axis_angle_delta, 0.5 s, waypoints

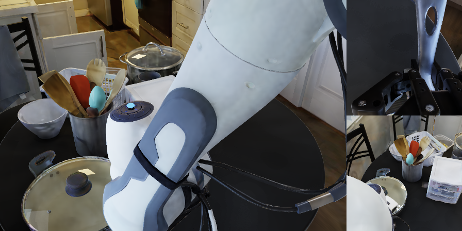R 375 190 78, 2 1 -100, -41 91 0, 24. Camera -49 302 702, 76 -33 -56, -40 -91 0

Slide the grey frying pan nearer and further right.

position: -0.8 -0.4 0.1; rotation: -0.23 0.90 0.37 1.3; gripper: 6.6
